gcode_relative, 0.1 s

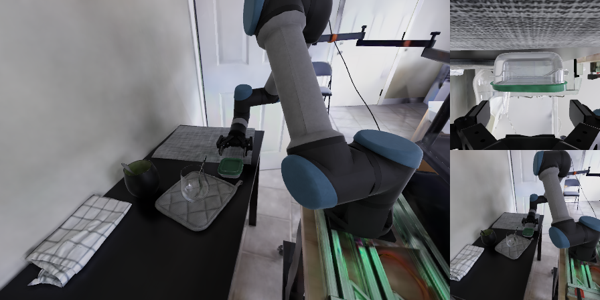R 384 -157 62, -9 98 -18, -100 -9 1, 85. Camera 209 417 467, 28 -79 -54, -95 -30 -6

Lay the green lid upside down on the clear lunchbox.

G91 G1 X-0.1 Y2.0 Z0.2 A-1.3 B0.0 C0.0 S45.0
